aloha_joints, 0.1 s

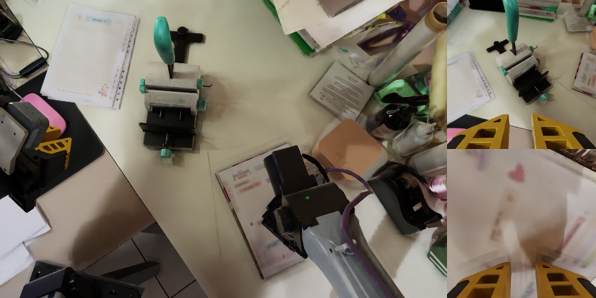R joints 30 92 51 -52 0 60, 209 -106 26, -5 -2 -100, -49 -87 4, 16. L joints 35 53 58 -62 46 47, 234 250 254, 73 -37 -58, -45 -89 1, 13. Camera 156 4 758, 23 5 -97, 23 -97 0
[0.619, 0.930, 1.021, -1.084, 0.809, 0.822, 0.14, 0.528, 1.610, 0.892, -0.901, 0.000, 1.044, 0.17]

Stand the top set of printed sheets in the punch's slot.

[0.619, 0.930, 1.021, -1.084, 0.809, 0.822, 0.14, 0.525, 1.618, 0.888, -0.857, -0.002, 1.040, 0.16]
